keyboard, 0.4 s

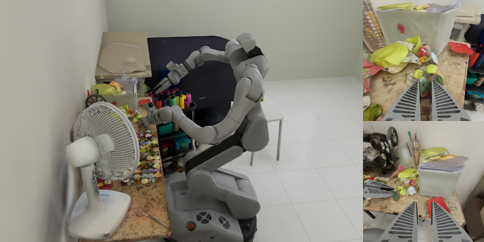R -162 1105 1975, -78 57 -25, -30 0 95, 35. L -253 1215 1777, -50 57 65, 79 0 61, 26. Base. Camera 1238, 0 56 83, 100 0 0

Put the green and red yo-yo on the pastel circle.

L> d1 r17 s1 k1
